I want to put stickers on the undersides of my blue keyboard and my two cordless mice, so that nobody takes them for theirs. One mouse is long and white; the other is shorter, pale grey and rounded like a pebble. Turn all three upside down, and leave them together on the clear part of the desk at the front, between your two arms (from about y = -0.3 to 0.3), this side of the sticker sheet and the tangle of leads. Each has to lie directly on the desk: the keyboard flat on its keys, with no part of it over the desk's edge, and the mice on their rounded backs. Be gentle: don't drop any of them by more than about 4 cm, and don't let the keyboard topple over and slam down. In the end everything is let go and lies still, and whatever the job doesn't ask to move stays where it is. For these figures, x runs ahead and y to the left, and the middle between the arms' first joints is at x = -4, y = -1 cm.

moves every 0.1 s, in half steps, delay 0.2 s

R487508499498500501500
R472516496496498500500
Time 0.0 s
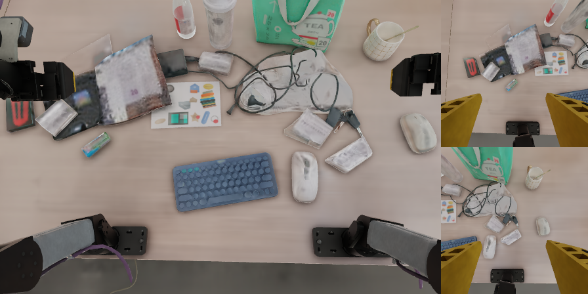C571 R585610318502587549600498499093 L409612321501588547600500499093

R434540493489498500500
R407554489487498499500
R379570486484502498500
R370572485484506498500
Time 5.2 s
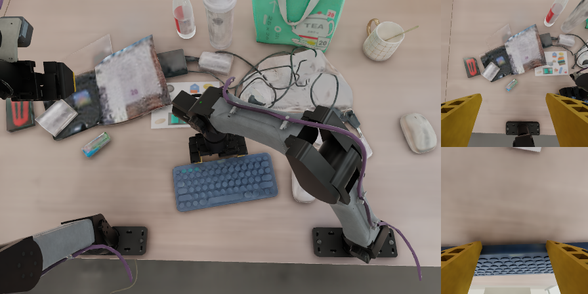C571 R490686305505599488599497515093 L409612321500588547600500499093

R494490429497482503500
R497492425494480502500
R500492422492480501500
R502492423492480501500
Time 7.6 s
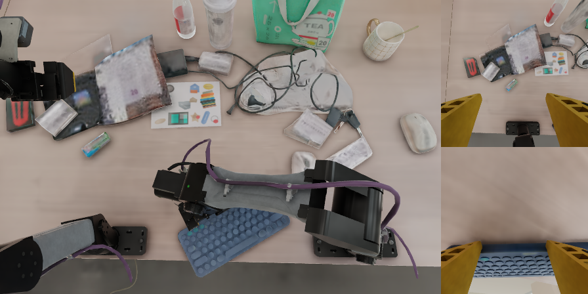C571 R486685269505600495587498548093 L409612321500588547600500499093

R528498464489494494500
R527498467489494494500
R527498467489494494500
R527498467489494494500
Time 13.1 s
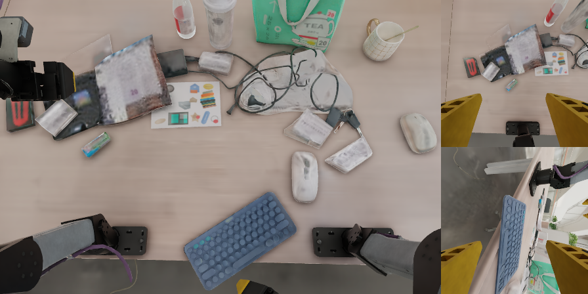C571 R504672224429548552465412533093 L409612321500588547600500499093

R479486476485502517500
R483490479487502514500
R486492482489500509500
R489494485490500506500
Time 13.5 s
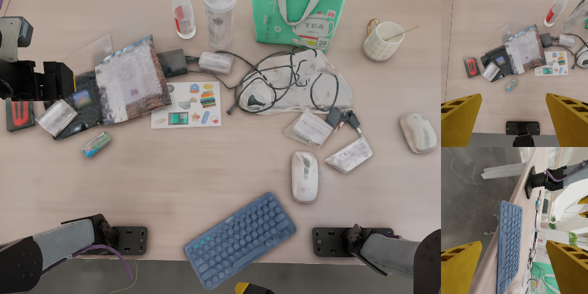C571 R503671222426544551471411535093 L409612321500588547600500499093

R494496490493500505500
R495498493
R498498496
hold
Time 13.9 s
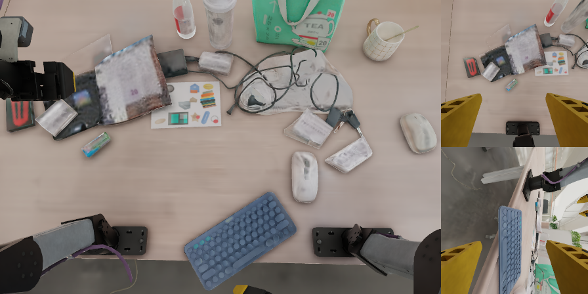C571 R501670220424544549474412539093 L409612321500588547600500499093

hold
hold
hold
R499512503504502500500
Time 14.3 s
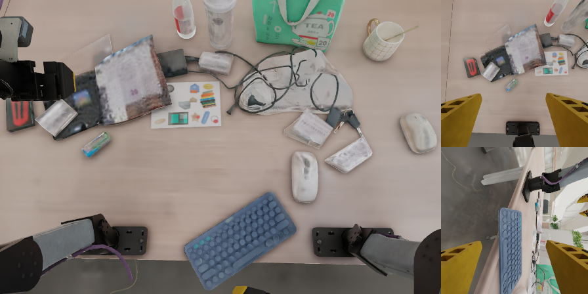C571 R501670220424543548475412540093 L409612321500588547600500499093

R495520504510502504500
R487546510524502510500
R480570515535502516500
R475576523537502517500
R473568533537502517500
R462540538525502513500
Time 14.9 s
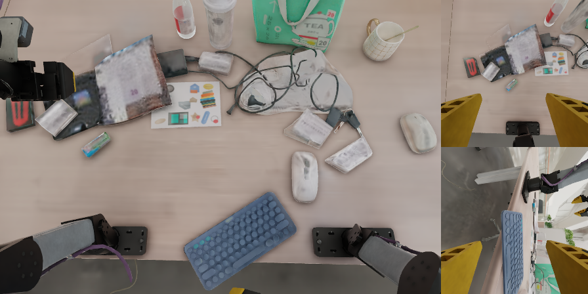C571 R498676220422535552480407532093 L409612321500588547600500499093

R452520542515502511500
R449506543509500507500
R450504541508498503500
R456508536508496499500
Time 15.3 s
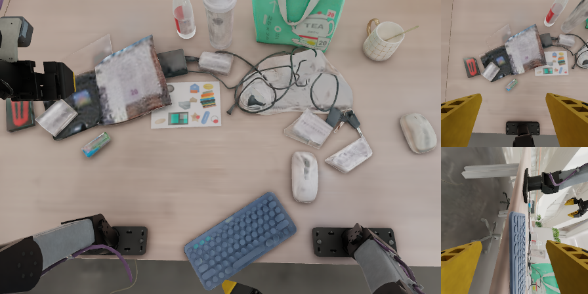C571 R493683225421524557487403523093 L409612321500588547600500499093

R460512530507494495500
R472516521505490491500
R482520514504490490500
R493522509504490490500
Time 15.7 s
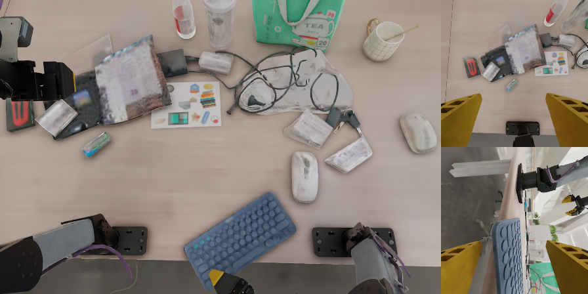C571 R485682230422519560492403521093 L409612321500588547600500499093

R500526506504490490500
R503528507504492488500
R506528508504492488500
R506526510505492487492
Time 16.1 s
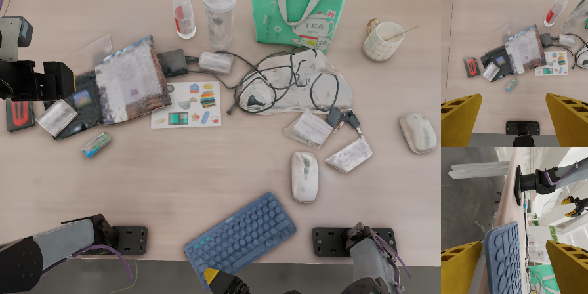C571 R483681230421519559493403521093 L409612321500588547600500499093

R506524510505494487492
R506514508504494490472
R503502503501496493476
R503492501502496495464
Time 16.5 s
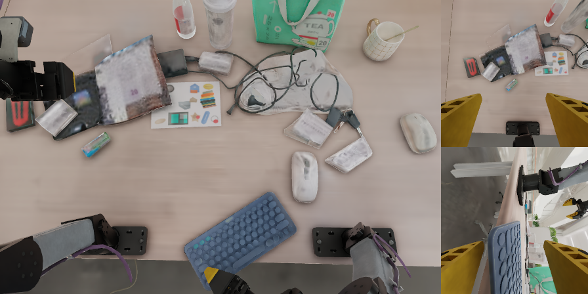C571 R483682231421520558490403520080 L409612321500588547600500499093

R503484503501498497475
R503482503501498497479
R503478503502500499491
R502478506500502500465
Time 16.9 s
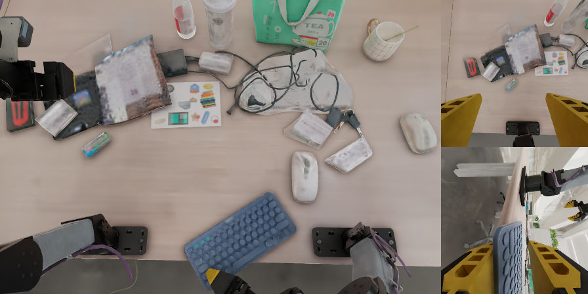C571 R483683231420522556487403519037 L409612321500588547600500499093

R502480506501502502469
R502480506499502503488
R503498503497500499490
R505498502497500499490
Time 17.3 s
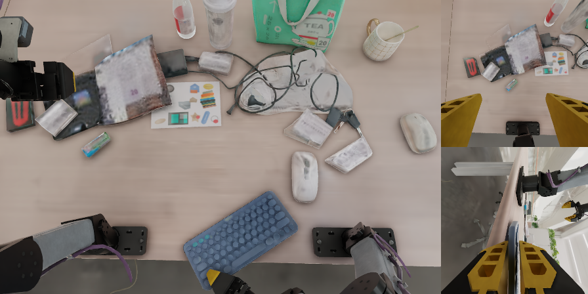C571 R483680231420521557487402518011 L409612321500588547600500499093

R505498502497500499490
R505500502
R503500503
hold
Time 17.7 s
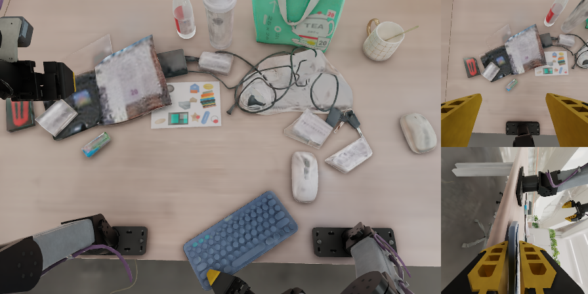C571 R483680231420521557487403519011 L409612321500588547600500499093

hold
hold
hold
R499492503
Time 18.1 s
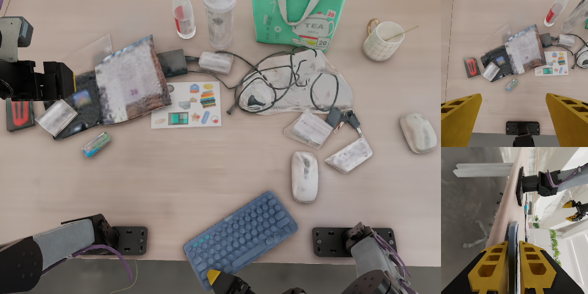C571 R483680231420522556487403519011 L409612321500588547600500499093

R496482502
R490454502
R484426503
R478390509503502503490
R475366513503502503490
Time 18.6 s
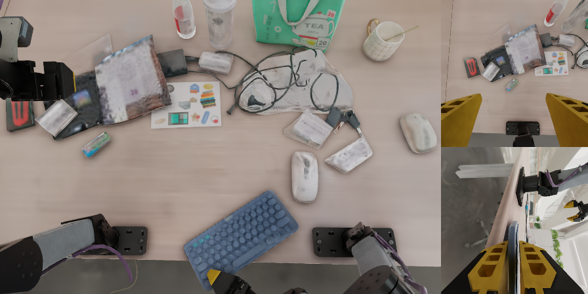C571 R483678231420524555486403522011 L409612321500588547600500499093

R465352521497504508490
R456344525491504510490
R448334537477502518490
R447326544467502525490
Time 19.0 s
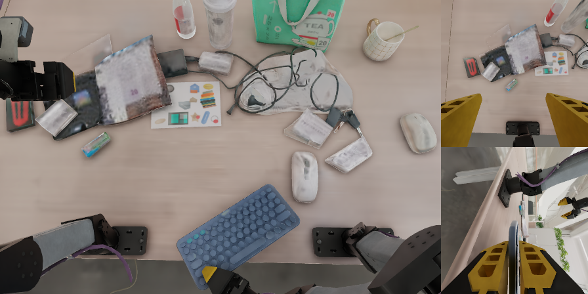C571 R481661235420525555490405529011 L409612321500588547600500499093

R452322555456500534490
R457318557447500540490
R464332559441498544490
R468342559436498549490
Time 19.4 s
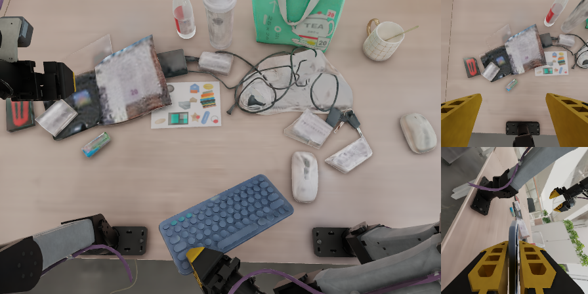C571 R475639245420527553503413549011 L409612321500588547600500499093

R469364556431498553490
R469374554426498555490
R470380554421500559490
R470374552419500565490
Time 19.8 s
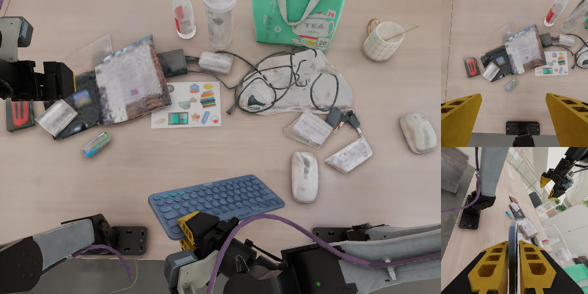C571 R473626258419531549520435574011 L409612321500588547600500499093

R472374553416504570490
R473374550417504572490
R474382552420508573490
R474388552420510573490
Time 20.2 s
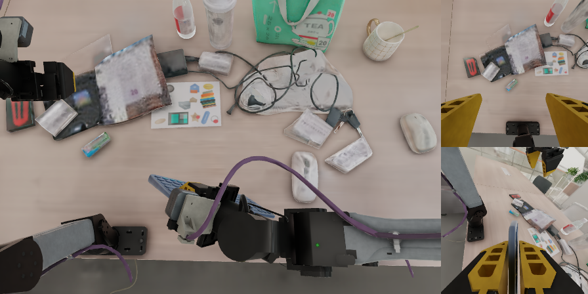C571 R473625271419539544536475590011 L409612321500588547600500499093

R473400555421512570490
R469412556421516570490
R467430561421518566490
R465452562420520564490
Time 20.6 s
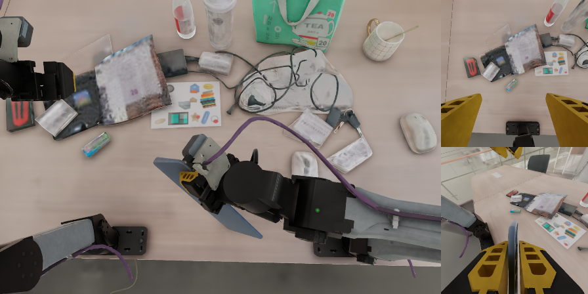C571 R475627283419544540552520583011 L409612321500588547600500499093

R464468565424522562490
R462478566426524561490
R458498565436526559490
R452514566443526556490
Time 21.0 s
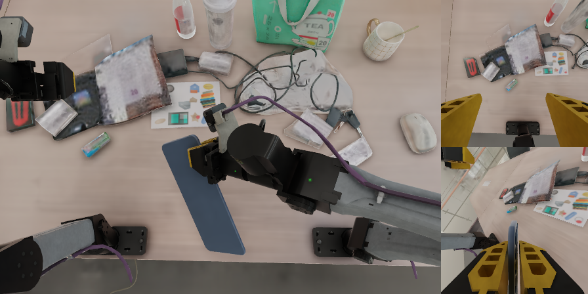C571 R478634295422550538562558553011 L409612321500588547600500499093

R448532563455528554490
R444542563464528550490
R443536556477526549490
R444526554486522549490
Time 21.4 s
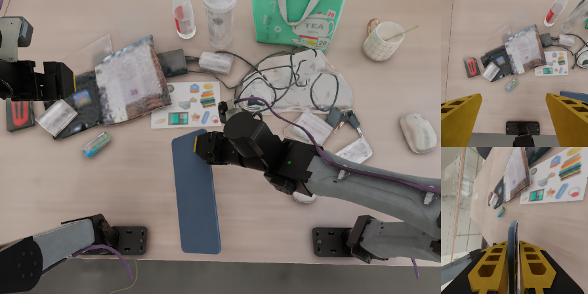C571 R479653304427558537566574515011 L409612321500588547600500499093

R445504545499516548490
R445488540509510546490
R445468534516504543490
R453470526515500537490
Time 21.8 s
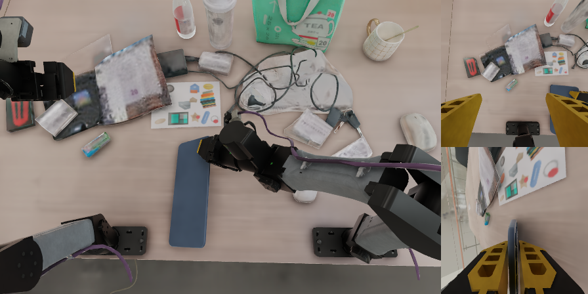C571 R479671308430561537564577494011 L409612321500588547600500499093

R459466521514498529490
R464462517513496525490
R466460517512496523490
R467460514511496521490
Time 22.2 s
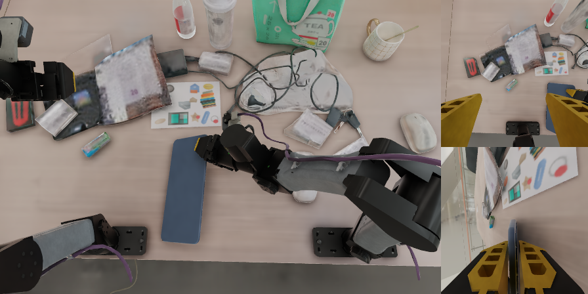C571 R477673309427555540558581494011 L409612321500588547600500499093

R467460514511496521490
R468460516511496521490
R467460514511496521490
R470460512510496520490
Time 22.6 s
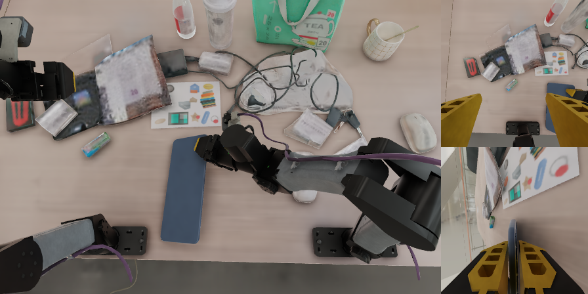C571 R477673310426554540557582494011 L409612321500588547600500499093

R474458511510496518490
R476458510509498516490
R478458509508498514490
R480460509508498514490
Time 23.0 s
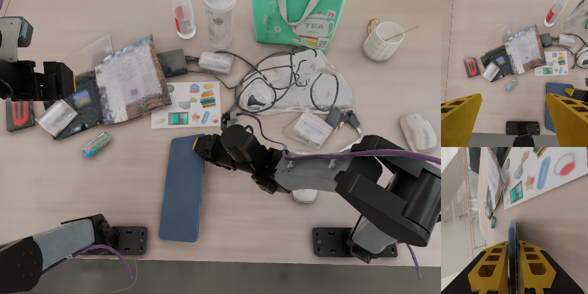C571 R475674310425552540555583495011 L409612321500588547600500499093

R482464508507498512490
R489474505506498508490
R494484502
R498492501
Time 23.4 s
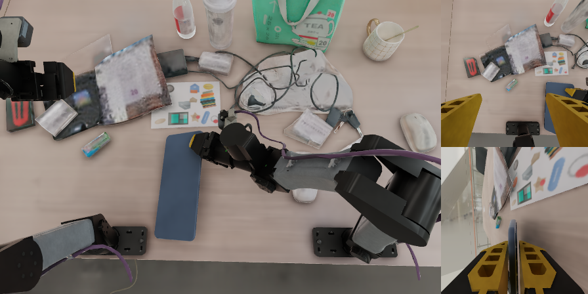C571 R473670311422547541551586497011 L409612321500588547600500499093

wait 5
R502502499
R503506501
R503514501497498499490
R503524503496496500490
R504532505494494500490
R504542505493494499490
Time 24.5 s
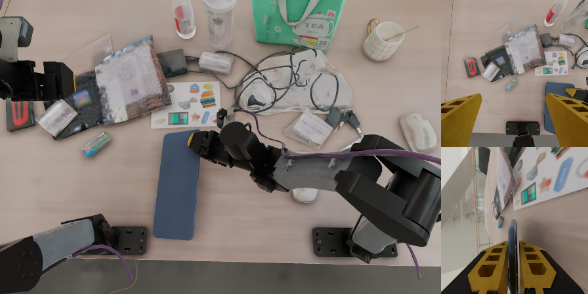C571 R472669311421546540549587498011 L409612321500588547600500499093

R504542500493494499490
R501534497495494498490
R500524496
R501518497
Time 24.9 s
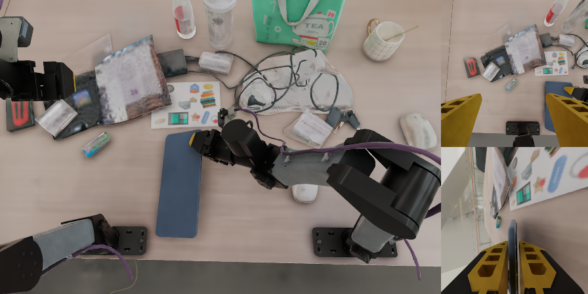C571 R473672312420547538549587496011 L409612321500588547600500499093

R502520499
R504522498500498494490
R504526500500498489514
R506530500502500484500
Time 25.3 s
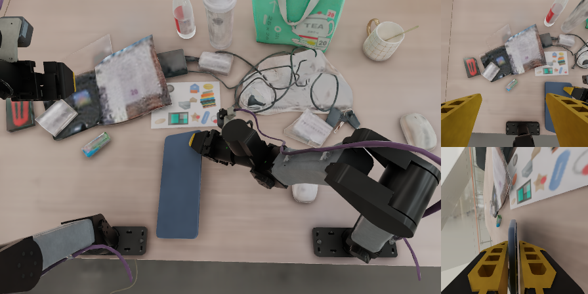C571 R473672312419546536549587497011 L409612321500588547600500499093

R508536499501500478511
R516550497502502469500
R523560497503502462511
R526566495504502457512
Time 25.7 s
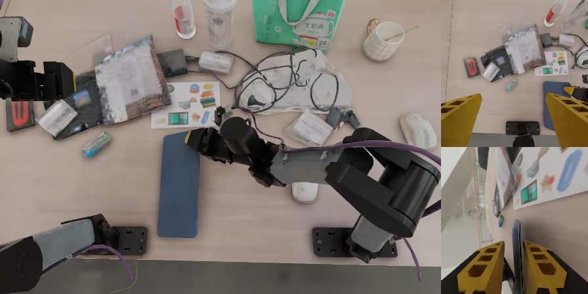C571 R471671313418545536548588498023 L409612321500588547600500499093

R533568495506502456515
R536568493506502456509
R544566492505502459510
R551564492503502460506
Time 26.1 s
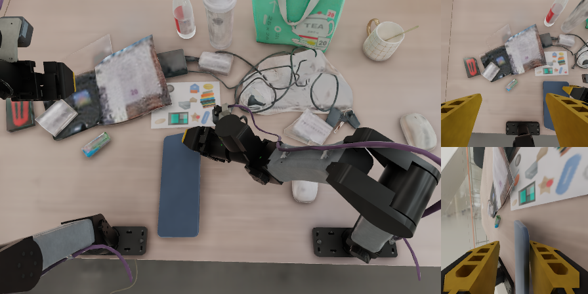C571 R471672313421550536553585499040 L409612321500588547600500499093

R558560493504502464505
R564554493503502466500
R570550490502502469500
R580548490501502471500
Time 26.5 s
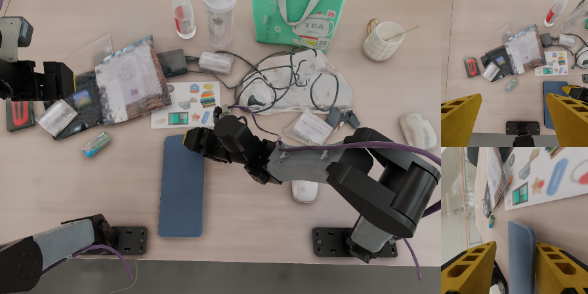C571 R472674313424554536559581501049 L409612321500588547600500499093

R582548489501502471500
R579546486500502474500
R565544484500500474500
R558542482499498477500
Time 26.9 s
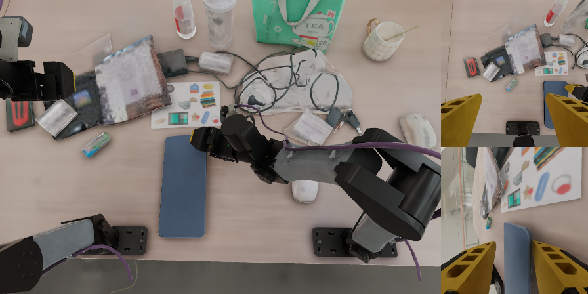C571 R477675315426556538561579501050 L409612321500588547600500499093

R549542482499498477500
R546544481497498477500
R545548477497498477500
R544556475496498476500
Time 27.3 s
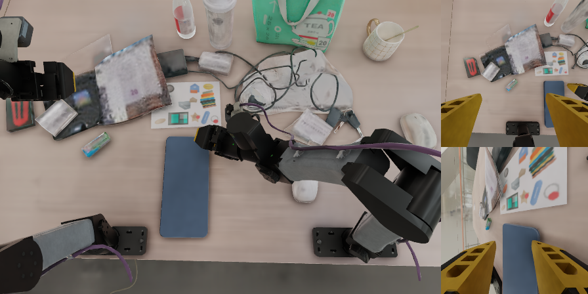C571 R480674315427555540561579501050 L409612321500588547600500499093

R546558474495498474500
R546558474494498474500
R541554479494500476500
R532542484494500481500
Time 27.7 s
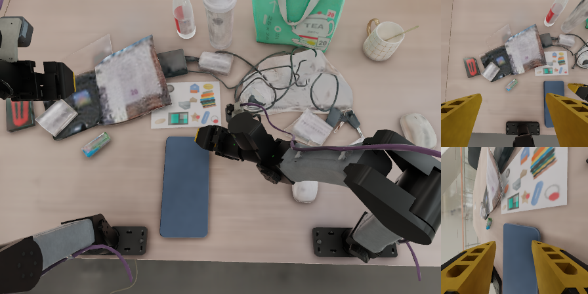C571 R481674315427556539561579503050 L409612321500588547600500499093

R524530490494502485500
R516520496495502489500
R511512500497504493500
R507508501
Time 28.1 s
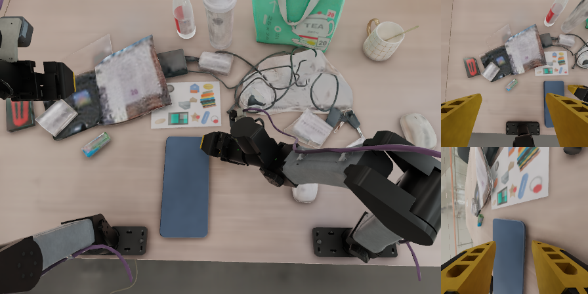C571 R484679312430561537567574503050 L409612321500588547600500499093

R503502501
hold
hold
hold
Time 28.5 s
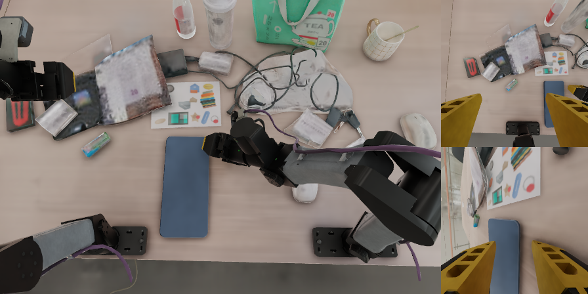C571 R485680312432564537569572501050 L409612321500588547600500499093

hold
R501488502
R503474503
R514446503
R523422503
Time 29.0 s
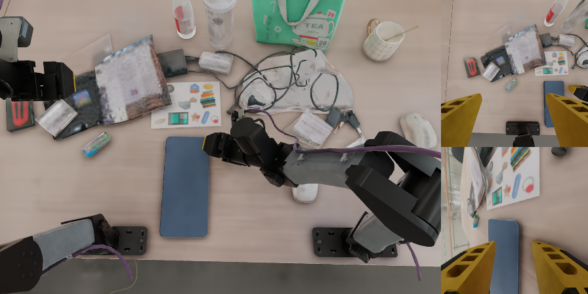C571 R486680312433564538569572501050 L409612321500588547600500499093

R543424499498502490505
R559440490493502479505
R588474476489504459513
R614502467484506442510
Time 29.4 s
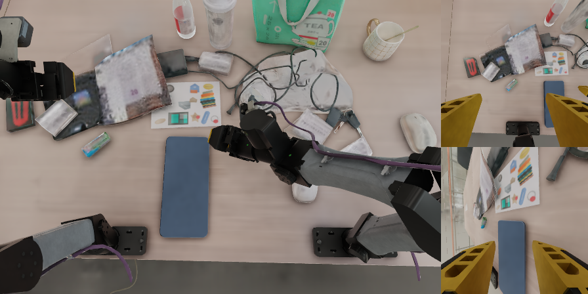C571 R491668313434563540569572500053 L409612321500588547600500499093

R641516454481506430515
R657516445478506422510
R672506430477504421515
R680496418477502419511
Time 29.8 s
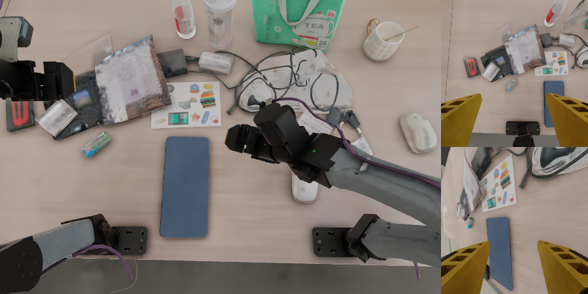C571 R507665308452579539584555493070 L409612321500588547600500499093

R674490414476498423513
R667486412475496426508
R631486430479496439507
R602488442482496451500
